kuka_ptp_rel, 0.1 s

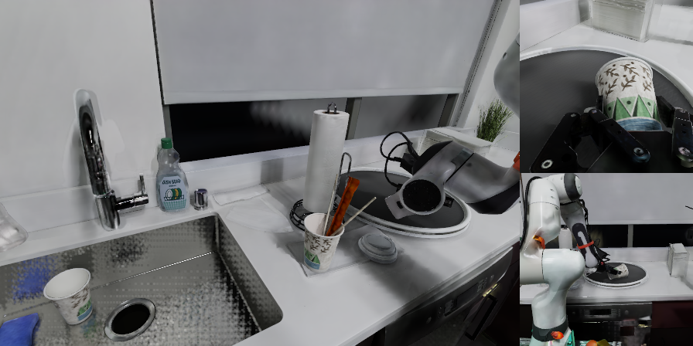R joints 14 29 -21 -126 -112 133 -22, 602 -222 68, 48 -80 -37, -86 -51 0, 70. Camera 131 538 441, 85 -34 -41, -36 -93 4

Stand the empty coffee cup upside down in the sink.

PTP_REL {A1 0.54, A2 -4.42, A3 0.22, A4 -1.89, A5 3.26, A6 0.67, A7 -4.06}
GRIP(69.4)
